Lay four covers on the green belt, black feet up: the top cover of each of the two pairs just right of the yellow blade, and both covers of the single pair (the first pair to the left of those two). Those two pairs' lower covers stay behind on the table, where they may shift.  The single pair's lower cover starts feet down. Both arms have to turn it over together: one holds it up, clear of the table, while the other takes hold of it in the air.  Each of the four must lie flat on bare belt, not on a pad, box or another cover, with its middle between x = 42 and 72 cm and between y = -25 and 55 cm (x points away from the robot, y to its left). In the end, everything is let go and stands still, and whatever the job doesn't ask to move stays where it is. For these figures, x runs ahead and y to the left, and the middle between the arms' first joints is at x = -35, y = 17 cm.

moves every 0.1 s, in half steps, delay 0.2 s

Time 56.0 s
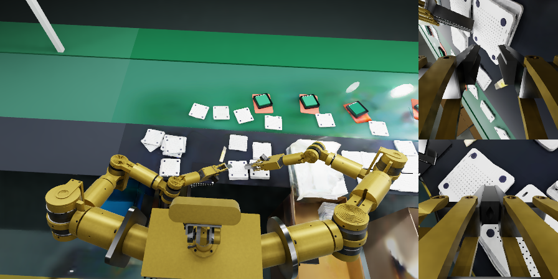C560 R554817390439577521563531571000e669727339 L528809384564561546439578482024e403753361

R500506500
R502506500
R502504500
R500504500
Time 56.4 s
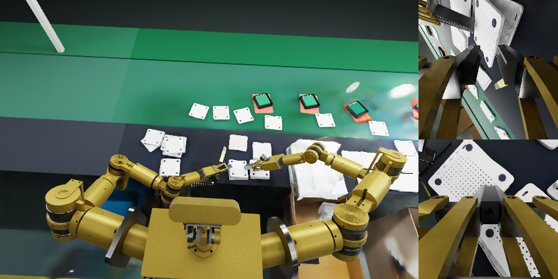C560 R554818390439576521563531571000e669728339 L528809384564561546439578482024e403753361

R500506500
R502506500
R500500500
R500500500
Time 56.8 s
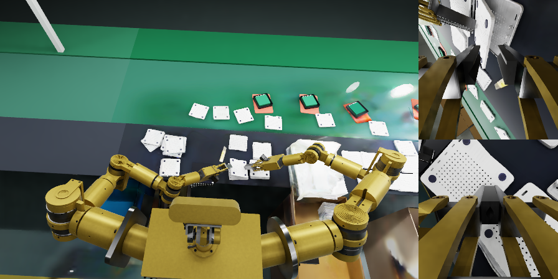C560 R554818391439576521563531571000e669728339 L528809384564561546439578482024e403753361

R502500500
hold
L508508506500498502500
L517514511
L516512509500498502500
L517510513
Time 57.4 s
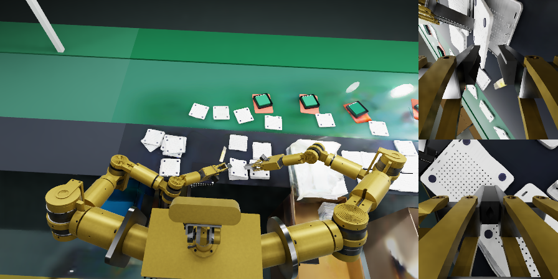C560 R554818391439576521563531571000e669728339 L529810385563561547439577482024e403753361

L521508515
L521508519
L513504511
L504500506502500500476
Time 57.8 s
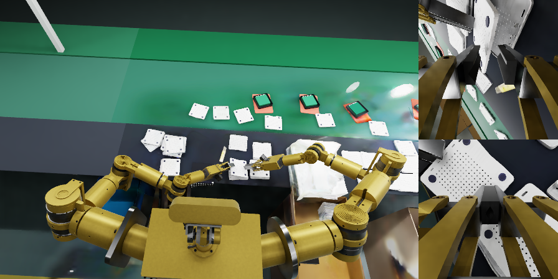C560 R554818391439576521563531571000e669728339 L533812388563562547439577481024e407753361

L502500502500500500476
L500500500500500500487
L500500500500500500493
L500502500500500500494
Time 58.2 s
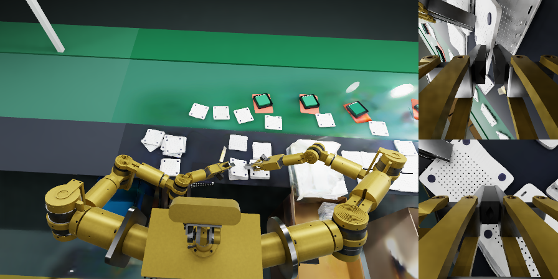C560 R554818391439576521563531571000e669728339 L534812390563562548438577482007e408752361

L500500500500500500494
R512474495 L500480500
R526448491 L500460500
R550428490502500500540 L498446506
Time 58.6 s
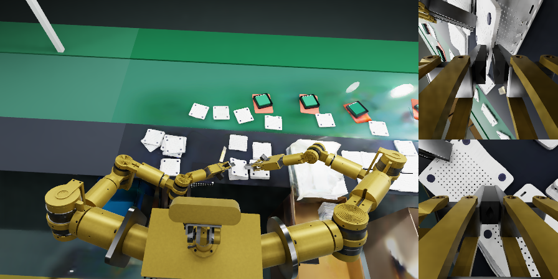C560 R554817390439576521563531571000e670727338 L534812390563562548439577482007e408752361

R565420485502500500540 L494440510
R581420484502502500540 L483436527
R585426482502504500522 L476438541
R554460494500504498509 L483462531
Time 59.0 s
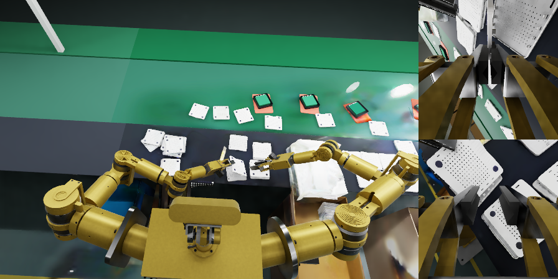C560 R564803386438576520562532572035e677719331 L533802390563562547438576481002e408747364

R520488503 L495486512
hold
hold
hold
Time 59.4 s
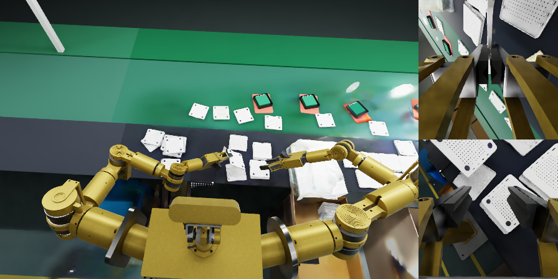C560 R573796384439576521563531571049e683712323 L530795396563562548439577481002e405742368

L487500531500492496499e490506500
L449504614497470488499e466516500
L383518711495444482498e436528495
L306532773497426478498e411536490
L360528672499452488498e442524491
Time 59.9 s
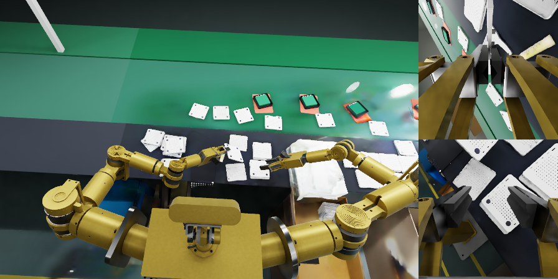C560 R573796384439576521563531571049e683712323 L524795411559558556447580472002e400744367

L313538670502450492498e435524487
L225540718505432484498e411528478
L288536646504452494498e433518485
L298534603504462498498e443514483
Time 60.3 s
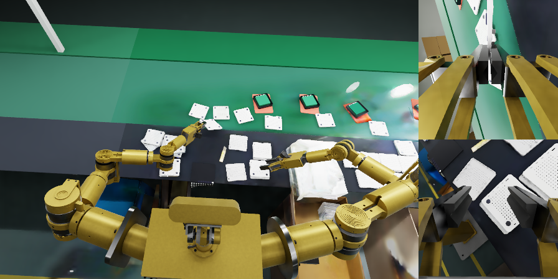C560 R573796384439576521563531571049e683712323 L486800456537552577475586455002e386750365

L273526608508456496498e437514479
L307526577506466502498e451510482
L421512526502488500498e478504491
L482504503
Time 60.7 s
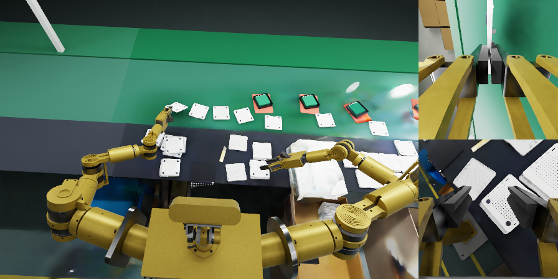C560 R573796384439576521563531571049e683712323 L440806482511547587493588453003e373753362

hold
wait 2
L500512502
L500524502
L498530500498500502498
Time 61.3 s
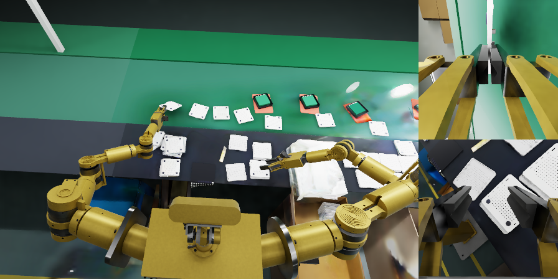C560 R573796384439576521563531571049e683712323 L434808483509547588495589454003e370754361

L500528498
L502522502494500502518
L500520506488500503518
L500518502484500501514
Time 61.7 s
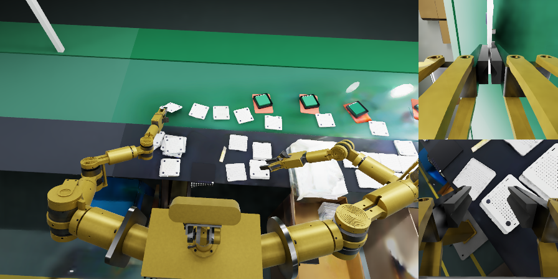C560 R573796384439576521563531571049e683712323 L434813483509548587495588452004e372755360

L502518496482500501500
L502514490482500501500
L501508488480500501500
L497502484488498501500
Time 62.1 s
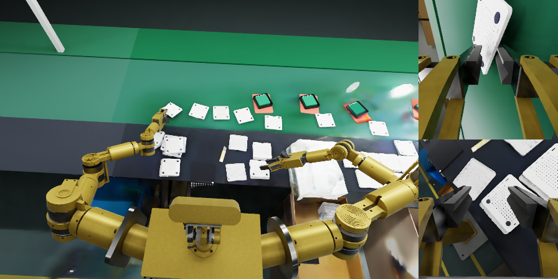C560 R573796384439576521563531571049e683712323 L434819482508559580493581441019e374752363

L499494478
L499498480
L497488478
L497472472
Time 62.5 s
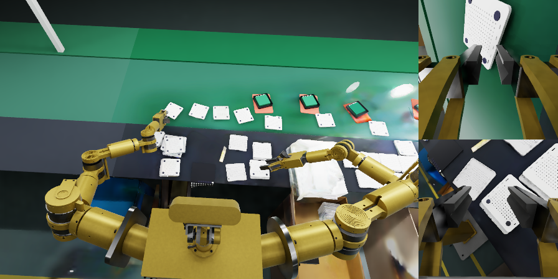C560 R573796384439576521563531571050e683712323 L435819478508565576493576436019e374749365

L496444460500502500531
L494424452500502500531
L494418450502500500521
L494414446
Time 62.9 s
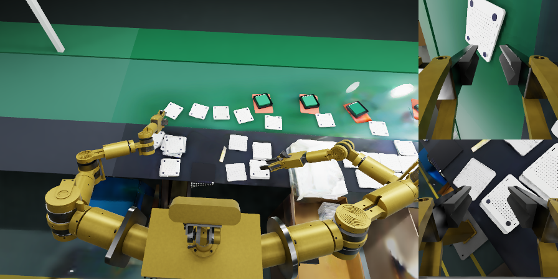C560 R573796384439576521563531571050e683712323 L434812470508565575493576435038e368748364

L499450470
L502482494
hold
hold
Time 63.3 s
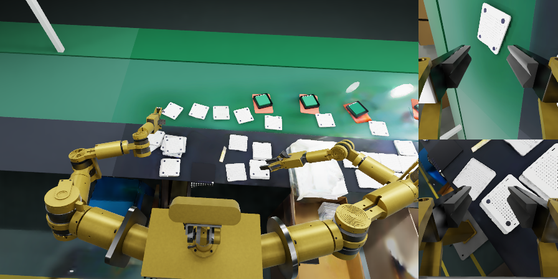C560 R573796384439576521563531571050e683712323 L433798462508564576493577436050e363745364

hold
hold
hold
hold
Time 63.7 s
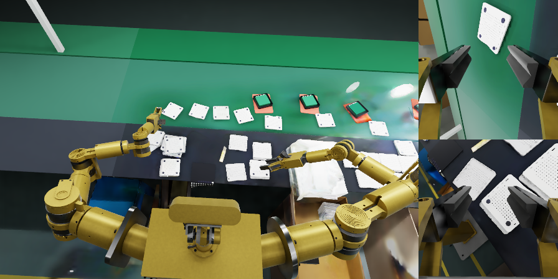C560 R573796384439576521563531571050e683712323 L433798462508564576493577436050e363745364

hold
hold
hold
hold
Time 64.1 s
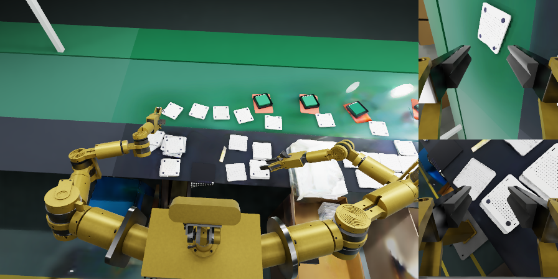C560 R573796384439576521563531571050e683712323 L433798463508564576493577436050e363745364

hold
hold
hold
hold
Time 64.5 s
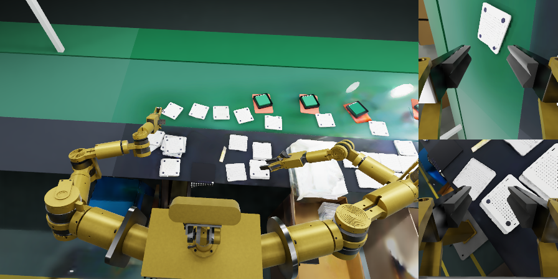C560 R573796384439576521563531571050e683712323 L433798463508564576493577436050e363745364

done
